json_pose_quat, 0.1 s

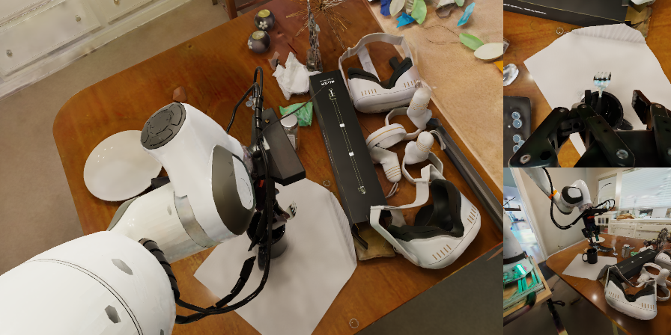R 444 -306 185, -1 -37 -93, -100 -2 1, 52. Camera 128 -244 866, 52 -5 -85, -32 -94 -13
{"arm": {"position": [0.444, -0.306, 0.185], "rotation": [0.136, 0.701, -0.688, 0.128], "gripper": 0.052}}

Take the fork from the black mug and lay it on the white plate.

{"arm": {"position": [0.446, -0.309, 0.188], "rotation": [0.134, 0.709, -0.679, 0.138]}}
